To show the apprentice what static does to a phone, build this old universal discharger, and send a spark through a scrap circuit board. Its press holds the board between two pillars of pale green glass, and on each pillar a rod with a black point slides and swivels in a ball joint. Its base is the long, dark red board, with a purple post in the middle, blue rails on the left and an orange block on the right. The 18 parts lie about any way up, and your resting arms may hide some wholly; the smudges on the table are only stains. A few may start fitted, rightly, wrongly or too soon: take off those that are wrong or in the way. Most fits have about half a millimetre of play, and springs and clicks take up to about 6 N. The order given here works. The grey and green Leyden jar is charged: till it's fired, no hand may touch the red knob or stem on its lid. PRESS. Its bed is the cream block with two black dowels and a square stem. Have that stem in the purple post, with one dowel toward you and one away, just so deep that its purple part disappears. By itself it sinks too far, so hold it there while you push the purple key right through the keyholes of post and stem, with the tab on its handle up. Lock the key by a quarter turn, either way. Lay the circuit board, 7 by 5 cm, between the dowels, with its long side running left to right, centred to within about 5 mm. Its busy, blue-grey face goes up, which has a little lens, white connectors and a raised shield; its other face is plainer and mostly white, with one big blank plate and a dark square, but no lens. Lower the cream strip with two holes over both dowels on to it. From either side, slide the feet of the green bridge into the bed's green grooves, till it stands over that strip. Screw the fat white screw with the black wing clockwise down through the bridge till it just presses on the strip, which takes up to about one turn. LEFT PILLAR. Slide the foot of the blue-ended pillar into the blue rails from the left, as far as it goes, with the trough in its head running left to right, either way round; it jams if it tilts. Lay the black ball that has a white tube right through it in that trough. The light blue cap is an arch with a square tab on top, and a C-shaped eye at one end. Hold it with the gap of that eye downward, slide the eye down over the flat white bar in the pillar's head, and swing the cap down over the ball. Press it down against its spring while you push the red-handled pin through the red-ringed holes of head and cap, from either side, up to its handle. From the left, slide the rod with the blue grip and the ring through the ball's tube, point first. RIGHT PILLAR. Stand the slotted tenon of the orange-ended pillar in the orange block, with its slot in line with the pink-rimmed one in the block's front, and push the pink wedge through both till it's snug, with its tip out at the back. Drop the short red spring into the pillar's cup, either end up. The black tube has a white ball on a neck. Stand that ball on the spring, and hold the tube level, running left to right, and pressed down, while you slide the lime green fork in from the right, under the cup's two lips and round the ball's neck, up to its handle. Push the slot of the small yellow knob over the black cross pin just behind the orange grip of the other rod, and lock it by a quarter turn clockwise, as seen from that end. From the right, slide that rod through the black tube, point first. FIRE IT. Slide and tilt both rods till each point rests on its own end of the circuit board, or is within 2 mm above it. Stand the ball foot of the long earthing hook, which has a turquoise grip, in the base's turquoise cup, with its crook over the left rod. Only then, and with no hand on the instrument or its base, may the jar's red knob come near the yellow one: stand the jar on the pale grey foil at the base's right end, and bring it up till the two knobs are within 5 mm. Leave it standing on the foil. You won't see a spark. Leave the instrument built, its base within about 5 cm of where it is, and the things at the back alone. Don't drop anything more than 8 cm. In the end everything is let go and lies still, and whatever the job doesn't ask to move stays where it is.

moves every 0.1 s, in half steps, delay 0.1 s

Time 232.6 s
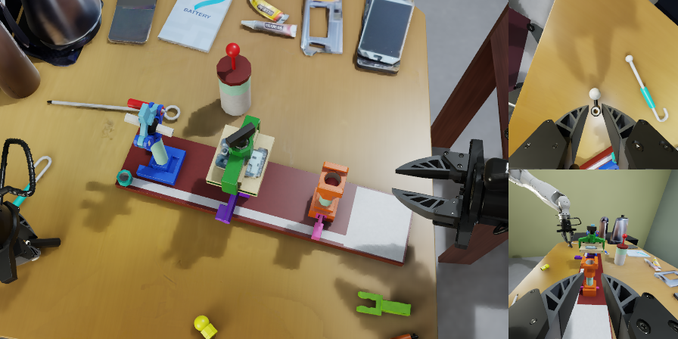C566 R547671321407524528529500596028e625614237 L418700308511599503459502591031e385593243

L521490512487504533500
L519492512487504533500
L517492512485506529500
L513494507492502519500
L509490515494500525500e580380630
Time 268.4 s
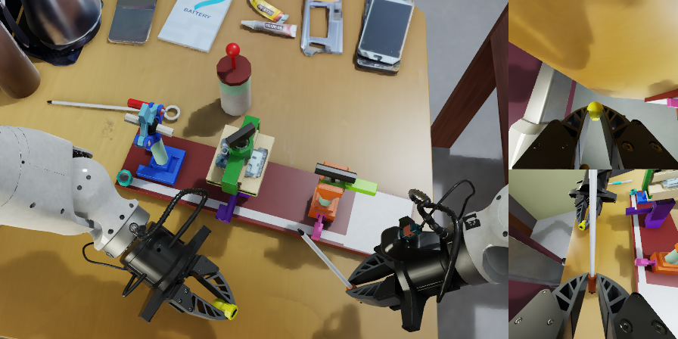C566 R532684288430571492515525596012e608570268 L493694281575543450549515586020e422592295

R482480518489516535490 L519484512475478484490e459554472
R482480520491518533490 L517484512473478483490e453556465
R480480518491518533490 L519482516474474481490
R480480518491516535490 L517484510475474484490
R482480516491516535490 L517484510475476484490
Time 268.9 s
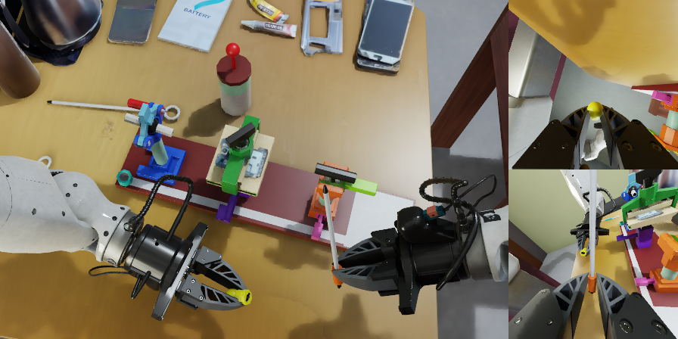C566 R526678292410544499518539590012e614581265 L498688285590520461533529590020e415603290

R484480517491516533490e515554487 L517482510473476483490e475544469
R482480516491516533490 L519484512475476484490e475544465
R482478520491516533490 L517484512475476484490
R480480518489516533490 L517484510473476485490
R482480516491516535490 L517484510473476485490
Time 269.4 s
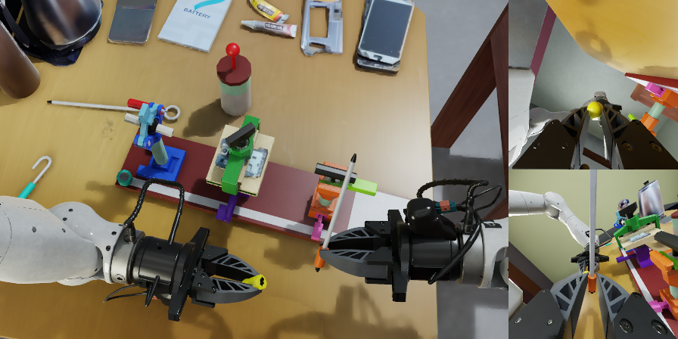C566 R521672297402515510516552584012e616594264 L503683289598499479519545587020e411612283

R481480514491516535490 L517482508473478483490
R480480516489514533490 L519480508473478483490e487536469
R479478514491514533490 L519480508475476484490e487534467
R485486511494510524490 L515482511483482488490
R490494503495504514490 L513486507491492493490
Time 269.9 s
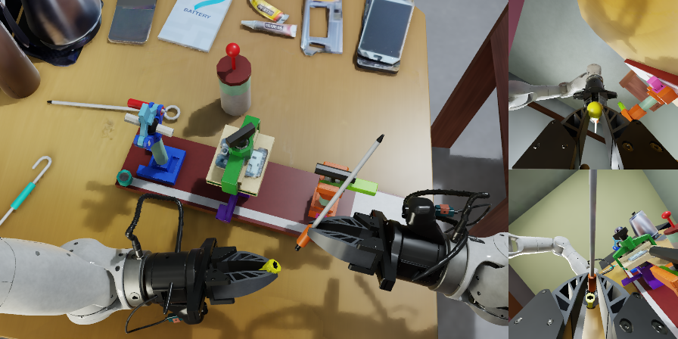C566 R516666302404487524510562578012e614607264 L508678292599483501509561579020e409619278

R494494503497504510490 L511486511494496495490
R496496502499502508490 L509490507494496497490
R496498500 L508492505
L508492503
Re505506490 L505492507e495504493
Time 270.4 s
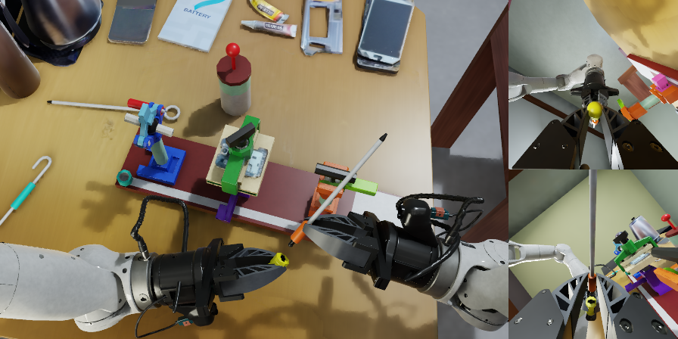C566 R515665303405481526508564576012e613610264 L510675294598481506508565576020e409620277

Re507506489 L505490507e495504491
L505492507
L504494502
L502496500
hold
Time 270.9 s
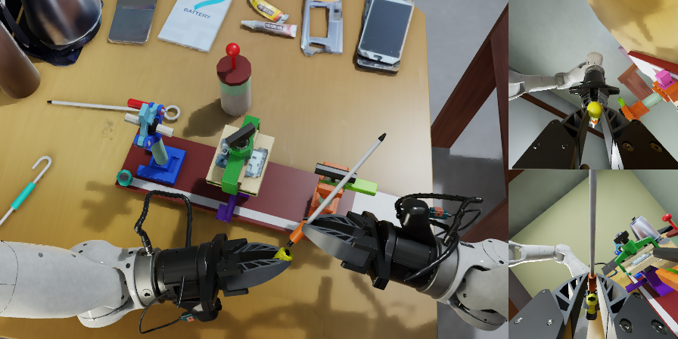C566 R514665303405480526508564576012e614611263 L512674295598481506508565576020e408619277

hold
hold
hold
L498496504504502498490
L495494506506502499490
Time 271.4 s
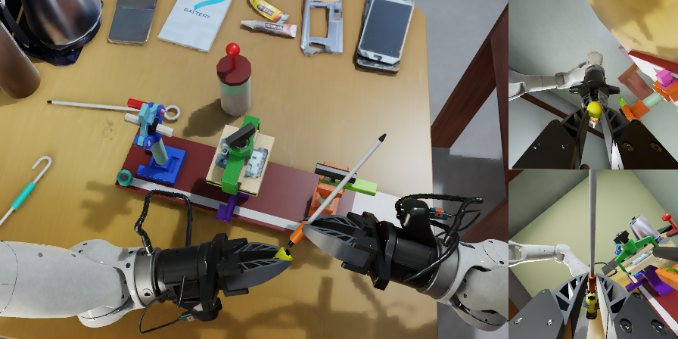C566 R514665303405480526508564576012e614611263 L512673295598480506508564576020e408619277

L499494508
L505492509
L507490509
L509490507
L509490507
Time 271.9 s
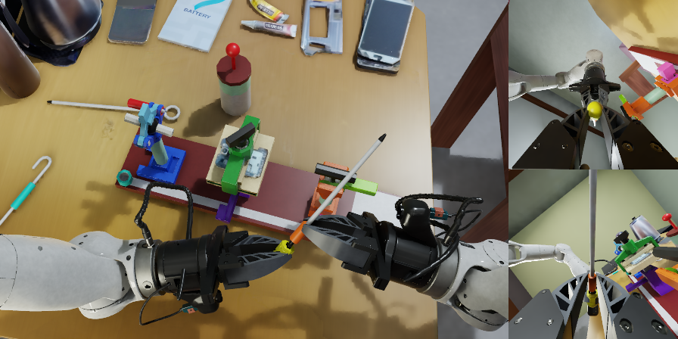C566 R514665303405480526508564576012e614611263 L512672297598480505509563577020e408619277

L509490507
L506492505
L502496502
hold
hold
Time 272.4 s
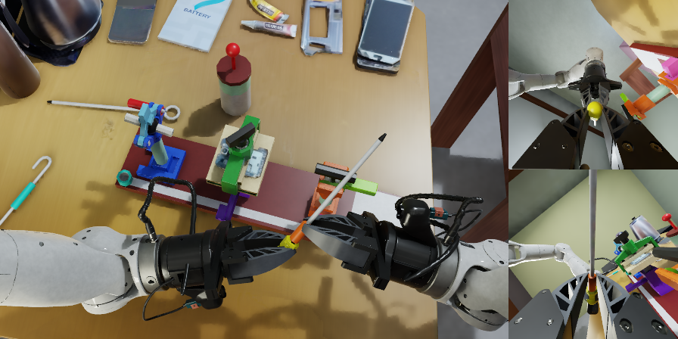C566 R514665303405480526508564576012e614611263 L513670298598480505509563578020e408618278

L502500498500502502490
L502500498500504504490
L502498500
L504496502
L502496502
hold
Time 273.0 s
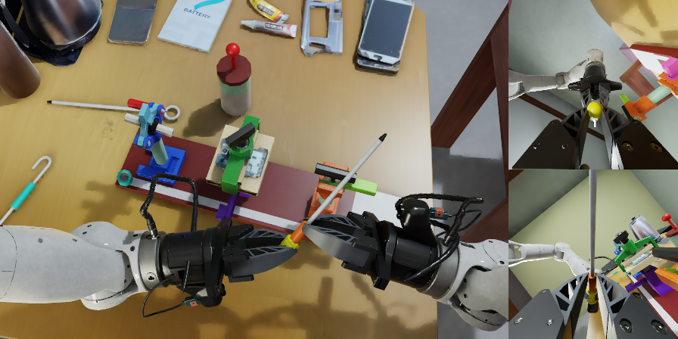C566 R515665303405480526508564576012e614611263 L514670298598482503509563577020e408617278

hold
hold
R500500500494506497490 L502498500504494502490
R500500500491510493490 L502500500507490507490
R500500496485516487490 L500498498515484511490
R500498496481522484490 L500498500519478516490
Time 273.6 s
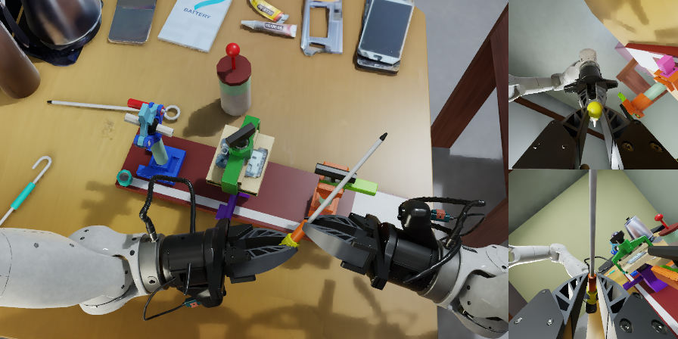C566 R515665304407486532515567573012e616609261 L514670299599486509502560580020e406615277

R499496494479524484490 L500496498519478516490
R499496494479524484490 L500496498521478516490
R499496494479524484490 L500494498520478518490e471492467
R499496494477522484490 L500494498520478518490e470500459
R497494494478522482490e517478473 L498494498521476514490
